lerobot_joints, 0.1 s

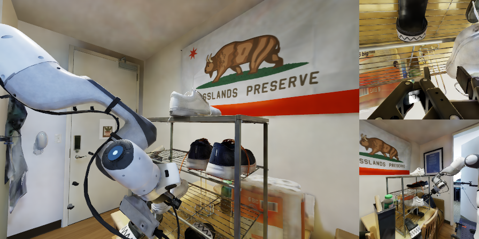R joints -11 0 -1 -136 87 153 -98, 593 -83 309, 68 32 -66, -24 95 21, 44. Camera 257 -506 601, 66 75 3, 75 -66 2
{"j1.pos": -11.1, "j2.pos": 0.1, "j3.pos": -1.0, "j4.pos": -136.4, "j5.pos": 87.3, "j6.pos": 152.7, "j7.pos": -98.4, "grip.pos": 50}

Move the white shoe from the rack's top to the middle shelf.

{"j1.pos": -11.3, "j2.pos": -12.8, "j3.pos": 0.5, "j4.pos": -139.9, "j5.pos": 68.6, "j6.pos": 156.6, "j7.pos": -76.9, "grip.pos": 50}
